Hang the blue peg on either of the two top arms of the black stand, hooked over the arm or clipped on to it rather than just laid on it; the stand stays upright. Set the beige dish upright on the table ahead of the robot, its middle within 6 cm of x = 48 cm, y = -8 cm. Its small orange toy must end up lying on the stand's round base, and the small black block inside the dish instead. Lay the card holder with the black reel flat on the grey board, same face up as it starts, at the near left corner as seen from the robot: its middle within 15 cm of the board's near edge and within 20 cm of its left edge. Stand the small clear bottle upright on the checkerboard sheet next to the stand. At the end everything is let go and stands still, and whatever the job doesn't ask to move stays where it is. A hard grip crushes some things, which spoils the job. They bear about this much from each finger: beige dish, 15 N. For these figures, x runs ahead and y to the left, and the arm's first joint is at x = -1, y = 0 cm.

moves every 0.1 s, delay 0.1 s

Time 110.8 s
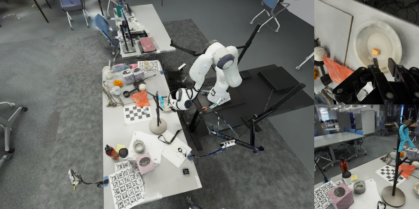C556 R527805448467582546544557430031e599652450

R489496513476507495500
R493501513475507498500
R496503514474507499500
R498505515476507500500
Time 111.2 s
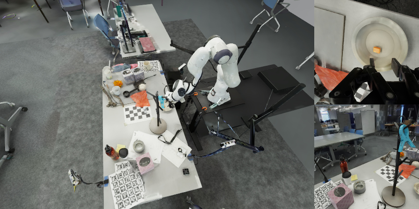C556 R523803452474593526541535416040e598650460

R498505514479506500500
R498506512482506500500
R498507506488503499500
R498508504488503499500
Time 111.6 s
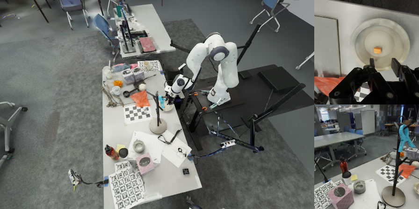C556 R523803457474596508534517408040e597650467

R498509502487503500500
R497510504485504500500
R497510506487503500500
R497510505491502500500
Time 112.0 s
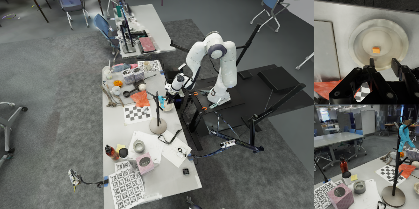C556 R523803458473596498531507405040e597651473

R496508502494501500500
R496507498496500499500
R496506495
R496506498
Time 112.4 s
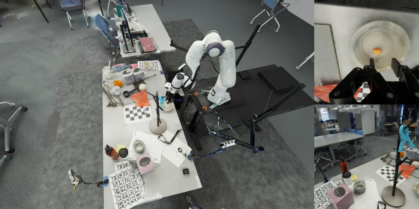C556 R523804459473596493529501404040e596652478

R497506502
R497505502
R496503502
R495501501
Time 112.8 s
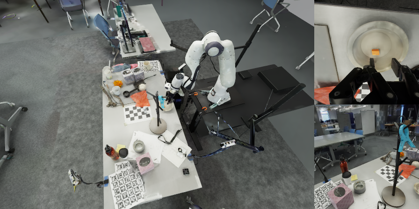C556 R523806459474596491529499404040e595653480

R496500500
R498500501
hold
hold
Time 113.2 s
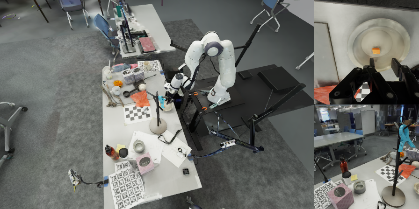C556 R522806459474596491530499404040e594654481

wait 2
R497512500500497500500
R493524501500494501500
R490533501500492501500
R487539498500491501500
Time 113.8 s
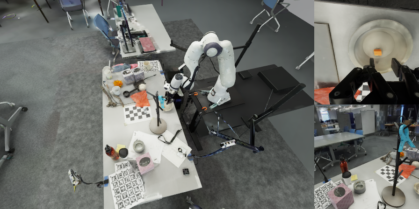C556 R522808460475596492531500405040e592656480

R487538496499493501500
R487535494499495501500
R489527495499497502500
R491519495499497502500
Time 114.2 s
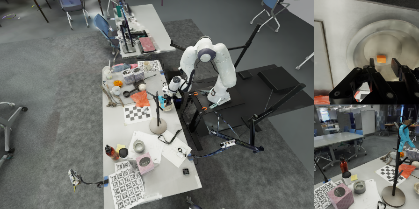C556 R519819460476597491536500407040e584663478

R493513496
R494510496
R495505497
R497503498
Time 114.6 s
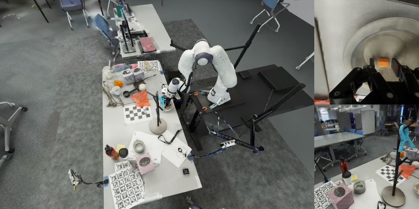C556 R518823459476597491538501407040e580668475

R498501497
R498500497
R499499497499501501460
R499499497498501501460
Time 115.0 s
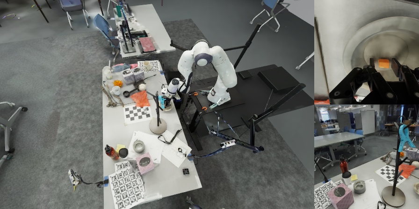C556 R517824459475597491538501408038e579669475

R499499498499501501463
R500500498499501501473
R500500499500500500480
R501500499500500500480
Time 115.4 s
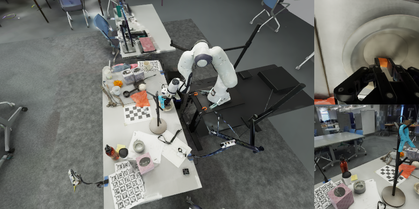C556 R517824459474596490537500407020e579669473

R501500499500500500480
hold
hold
hold
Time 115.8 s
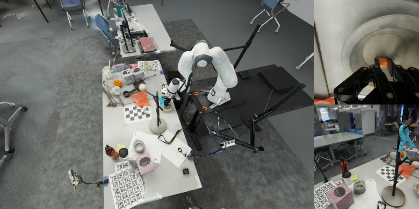C556 R517824458474596490537500407020e579669473

hold
R500486500
R500473500
R500459501
R501448506
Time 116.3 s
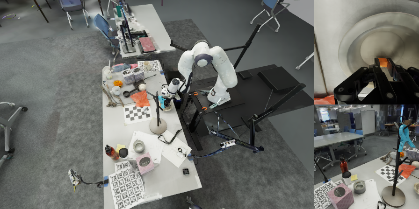C556 R516822457474596489538499407020e580668475

R504456509
R510469511503499499490
R514483509503498498490
R514492505503497498490
